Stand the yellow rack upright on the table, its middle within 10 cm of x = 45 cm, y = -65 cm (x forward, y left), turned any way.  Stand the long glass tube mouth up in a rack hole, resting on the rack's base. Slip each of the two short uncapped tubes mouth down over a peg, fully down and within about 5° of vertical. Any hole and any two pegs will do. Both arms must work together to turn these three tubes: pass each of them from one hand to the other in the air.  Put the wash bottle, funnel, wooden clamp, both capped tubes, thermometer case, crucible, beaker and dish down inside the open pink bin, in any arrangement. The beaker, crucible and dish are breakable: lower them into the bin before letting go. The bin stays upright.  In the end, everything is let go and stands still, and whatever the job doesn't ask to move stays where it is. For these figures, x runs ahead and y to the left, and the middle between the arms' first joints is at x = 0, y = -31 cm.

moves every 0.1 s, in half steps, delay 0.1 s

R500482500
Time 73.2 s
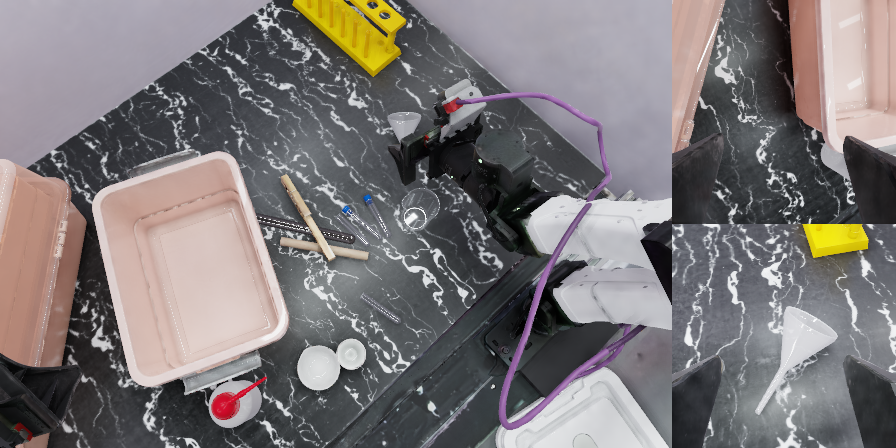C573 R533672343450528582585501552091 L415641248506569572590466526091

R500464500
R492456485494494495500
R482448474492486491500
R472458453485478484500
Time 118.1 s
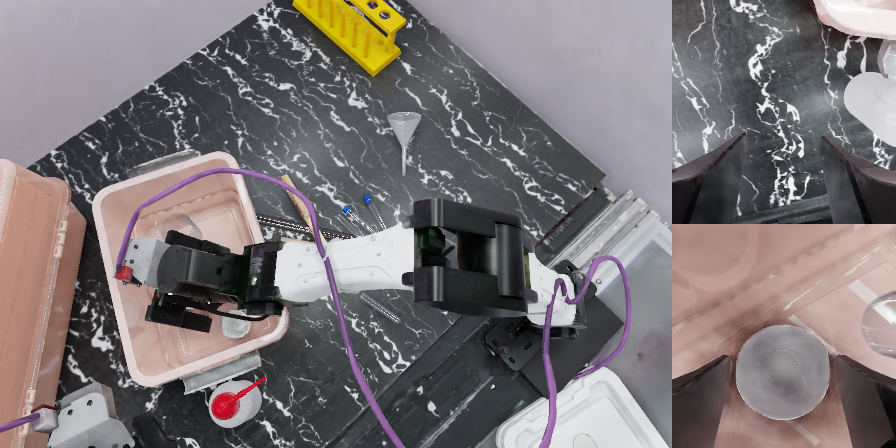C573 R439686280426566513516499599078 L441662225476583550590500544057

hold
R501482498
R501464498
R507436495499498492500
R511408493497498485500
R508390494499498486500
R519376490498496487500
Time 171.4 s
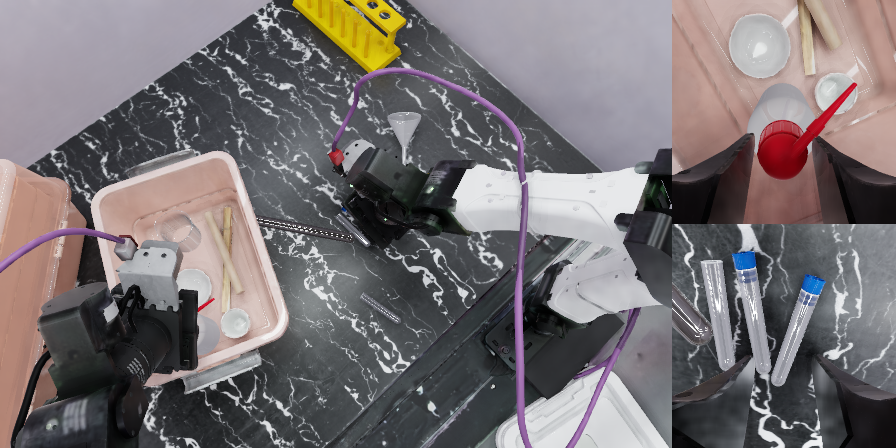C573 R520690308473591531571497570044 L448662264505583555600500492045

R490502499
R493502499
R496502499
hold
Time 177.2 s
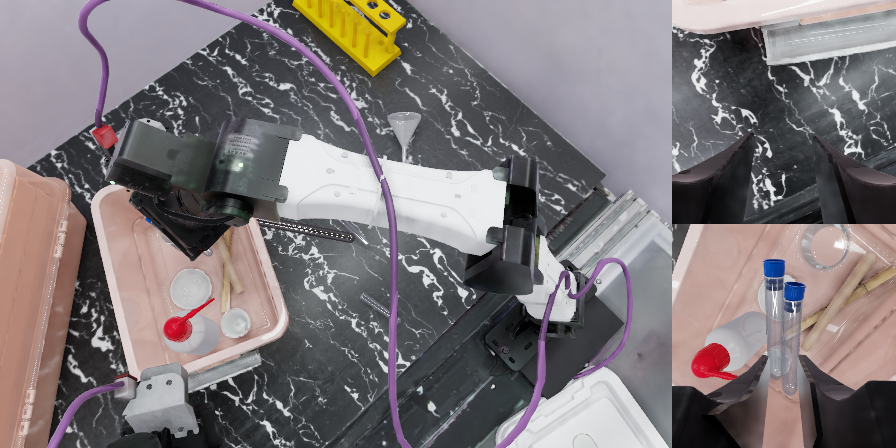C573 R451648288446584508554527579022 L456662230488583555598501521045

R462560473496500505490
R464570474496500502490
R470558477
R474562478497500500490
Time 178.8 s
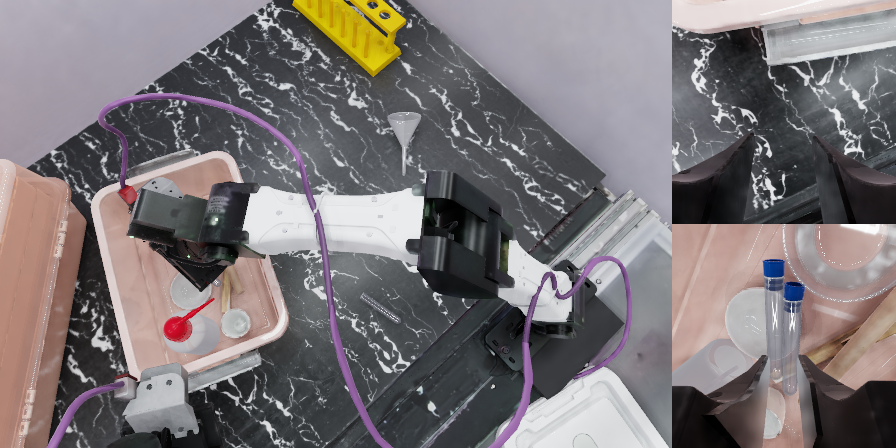C573 R447679284453588504556526579022 L456662230488583554598501521045

R486512485499500507490
R486506485499500507490
R483500486499500507490
R486498485500500506490
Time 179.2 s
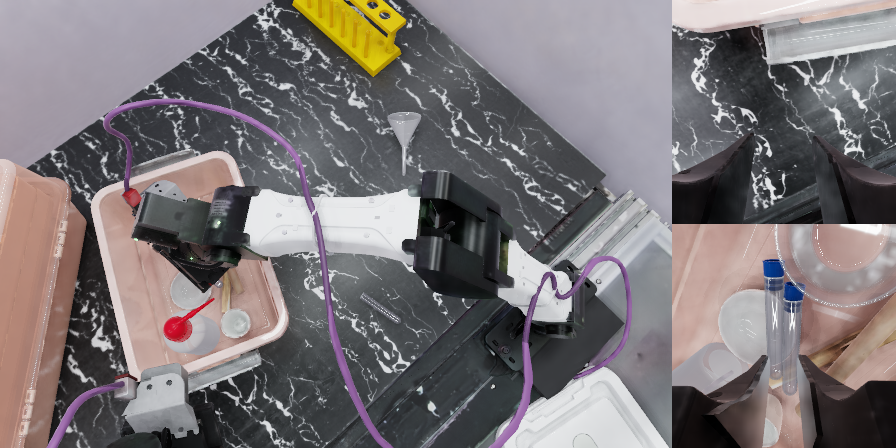C573 R448681284453588505556526579022 L456662230488583554598501521045

R486498485
R486498485
R488498487
R491498492
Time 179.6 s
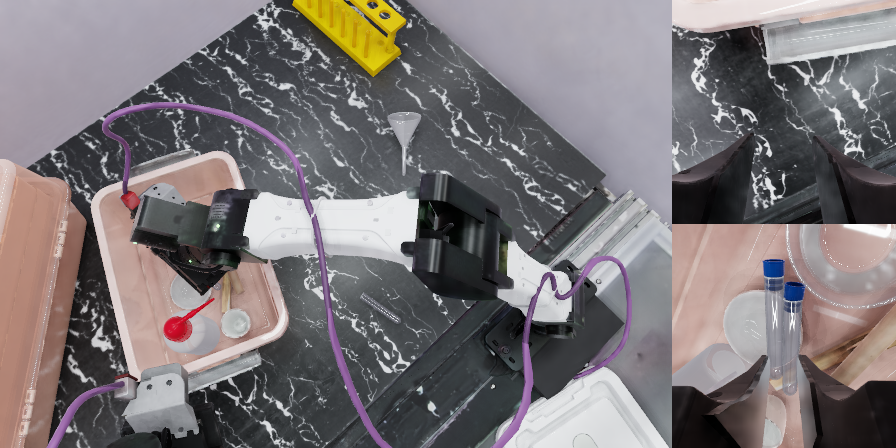C573 R447681282452588504555527579022 L456662230488583554598501521045

R494498500
R499498504
R500500506
R502500504
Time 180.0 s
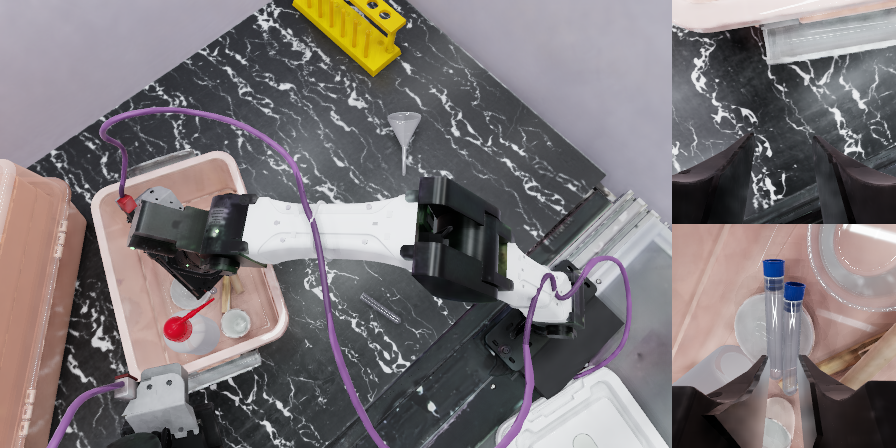C573 R445681281450587504555528579022 L456662230488583554598501521045

R502500504
R502500504
R502500504
R502500504
R502500504
hold
R502500501500500500516
R502500501500500500516
R502500501500500500513
hold
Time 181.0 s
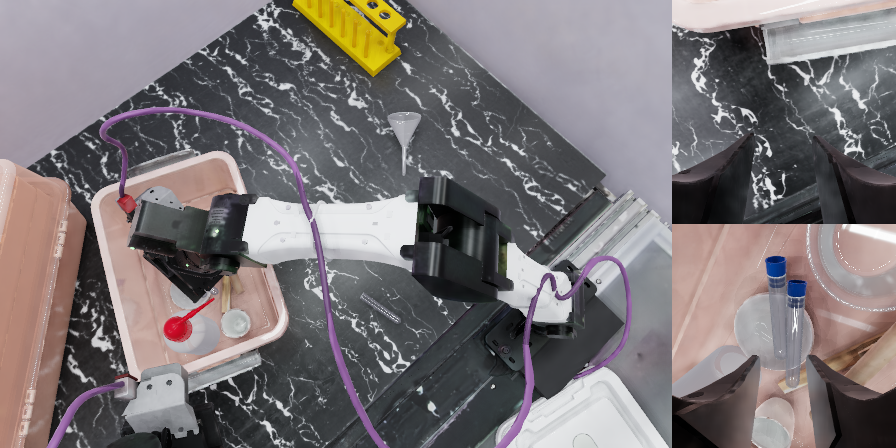C573 R445681281450587504555528579036 L456662230488583554598501521045

hold
hold
hold
hold
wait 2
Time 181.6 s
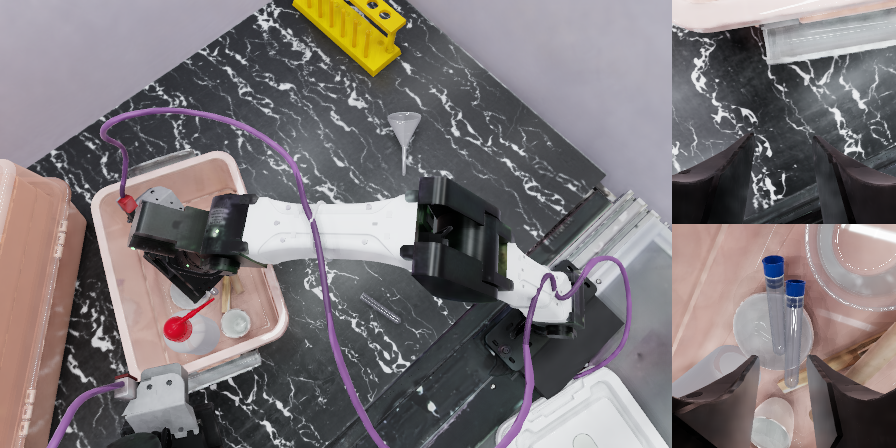C573 R446681281451587504555528579036 L456662230488583554598501521045

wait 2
R498478499
R498458499
R495420512503506503500
R489382525506512505500
R497350547509522508500
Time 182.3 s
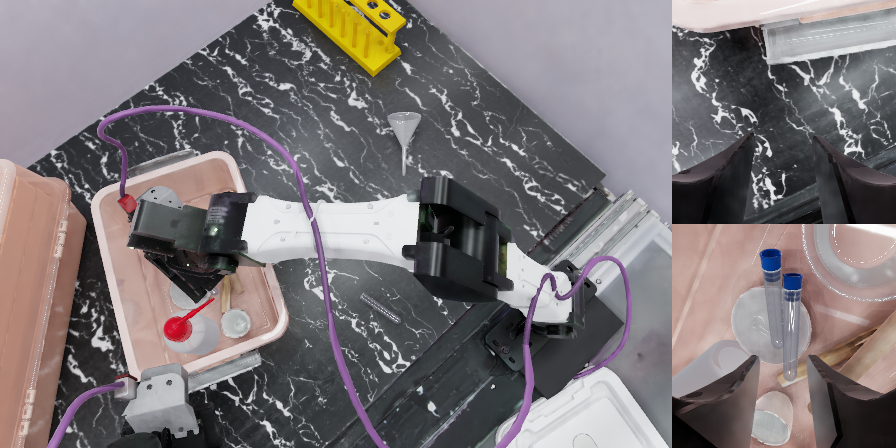C573 R446678282452587505556527579036 L456662230488583554598501521045

R518344562510530503500
R561360573506534492500
R593368579502534486500
R608392571500530482495
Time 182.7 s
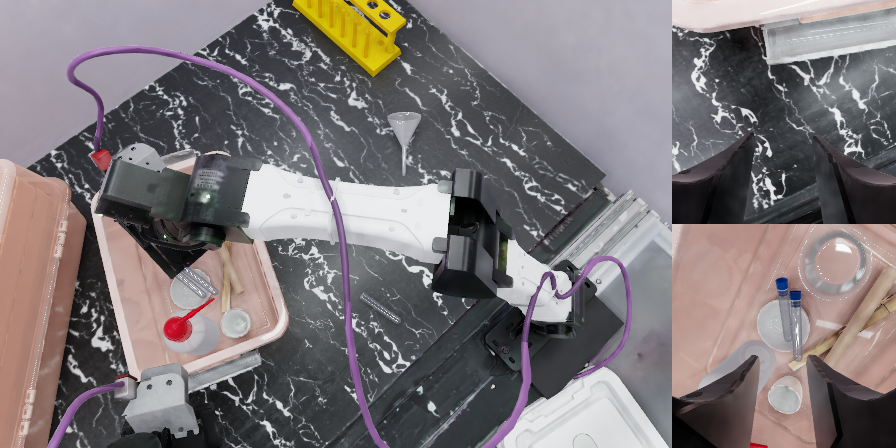C573 R445659289450585514563525573036 L456662230488583554598501521045

R611404561499526483495
R607408550499524486500
R582420533499516492500
R575434538500518494500
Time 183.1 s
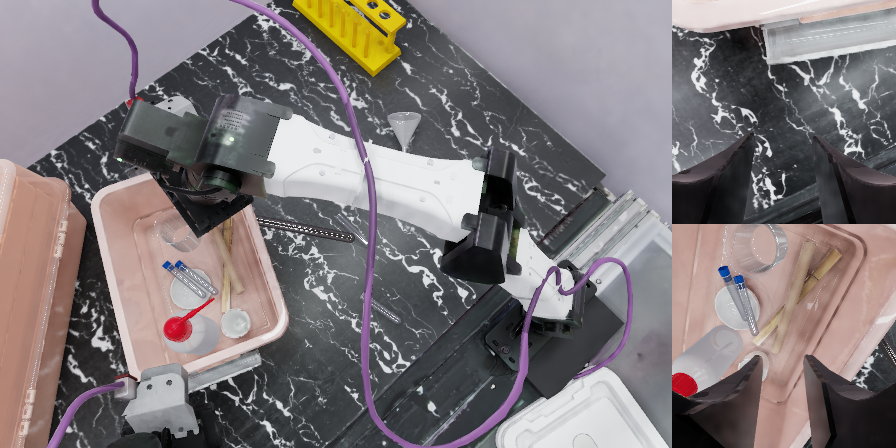C573 R460651300463591519575518563032 L456662230488583554598501521045

R577448545500520494500
R587460556501522493500
R578466548501520493500
R575478548501520493500
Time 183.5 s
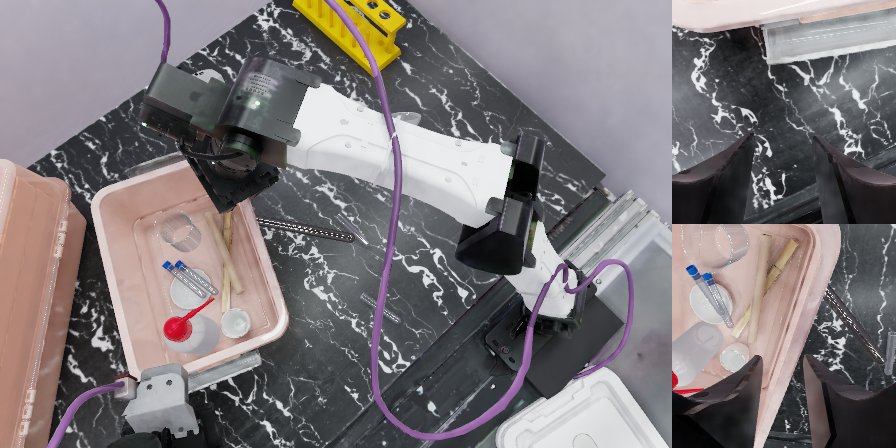C573 R468649306468592520580515557032 L456662230488583554598501521045

R570490547501520493500
R578502551501520490500
R560492546504518495500
R556490551506520500500
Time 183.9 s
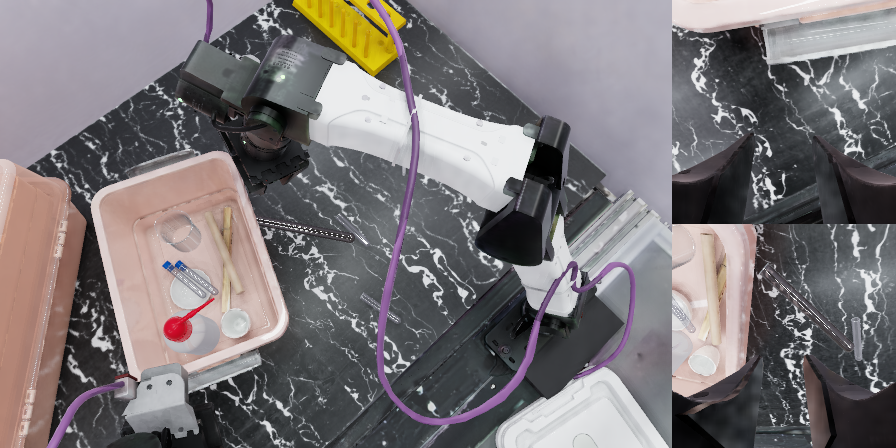C573 R480653314479595521587509548032 L456662230488583554598501521045

R558490549507520501500
R568498553507522498500
R555490547507518501500
R553492548510520501500
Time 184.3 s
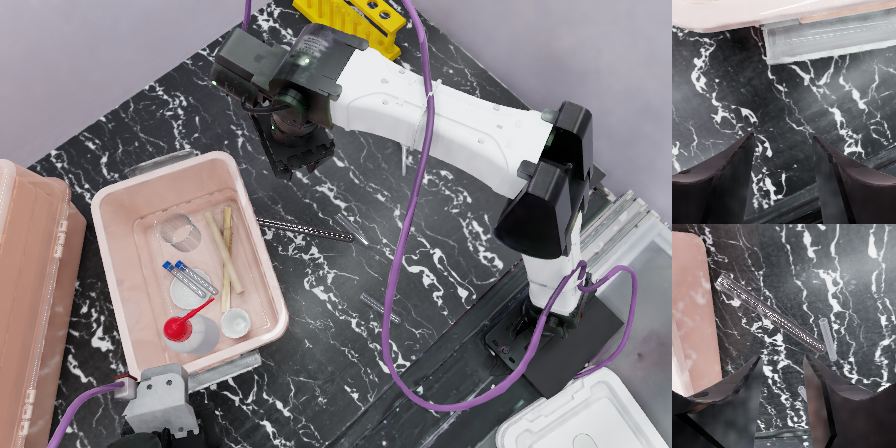C573 R488657320484596523591505542032 L456662230488583554598501521045

R558496547510520501500
R568500550510522501500
R558492547510520501500
R558492549512522502500
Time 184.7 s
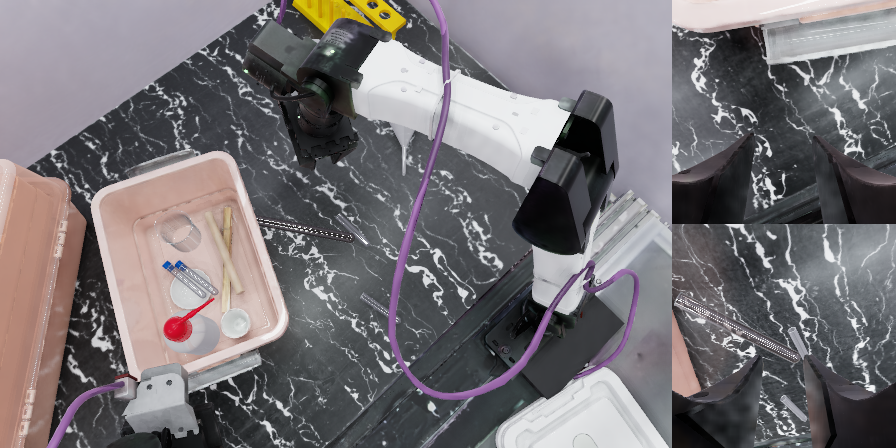C573 R497661326490596525594501533032 L456662230488583554598501521045

R559494545513520503500
R572502545513522503500
R560494541513520503500
R557494544516520503500
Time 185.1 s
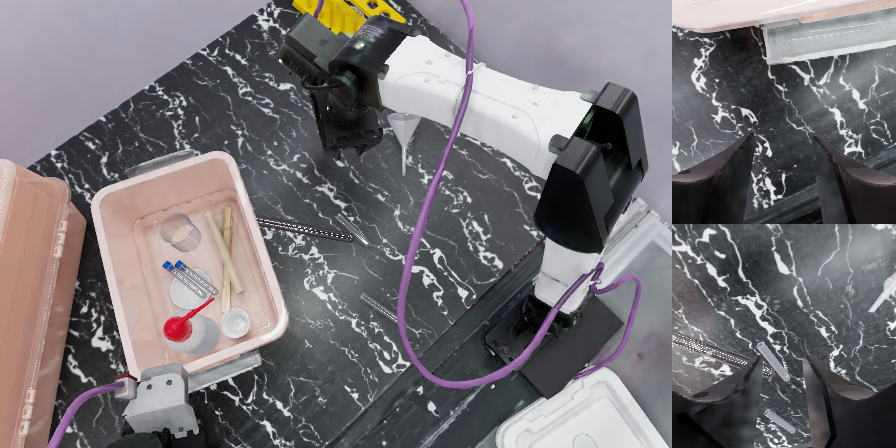C573 R507665332495596528597498524032 L456662230488583554598501521045

R559498542517520504500
R573508541516522503500
R563500538516520503500
R557498538517520504500
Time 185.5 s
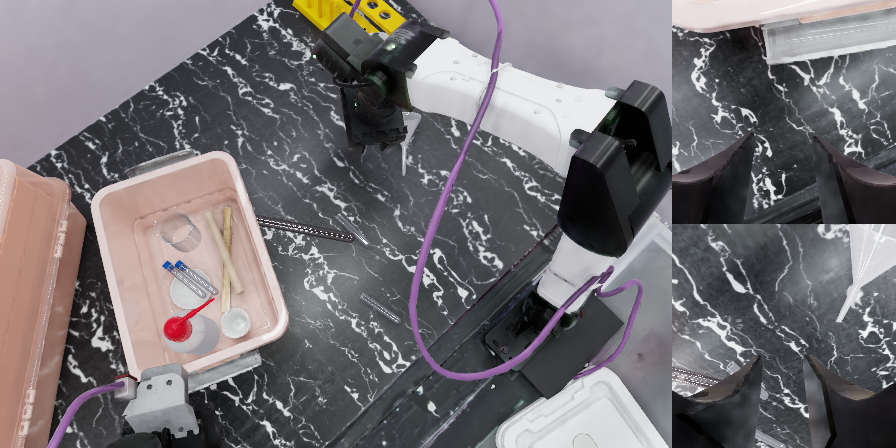C573 R517670336499595531599496515032 L456662230488583554598501521045

R549498532519516506500
R553504527517516504500
R552500529516516503500
R536494528516512503500
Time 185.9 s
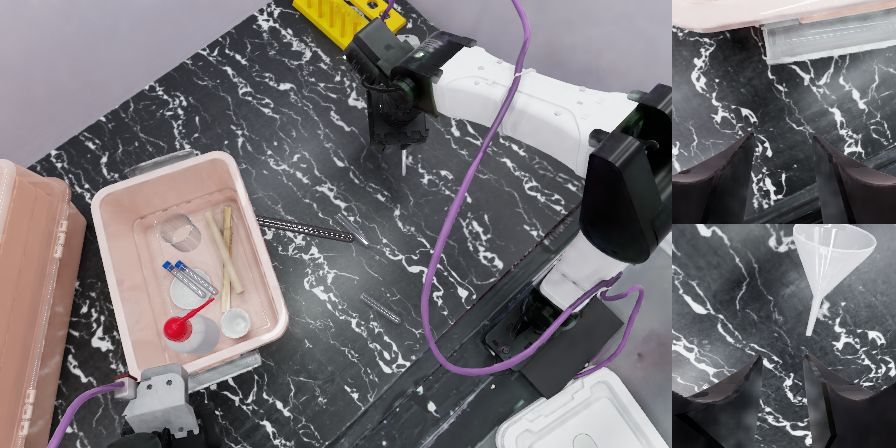C573 R525674339501594535600496507032 L456662230488583554598501521045

R525494524515508505500
R518496518513506503500
R517496514510506503500
R515494516510506503500
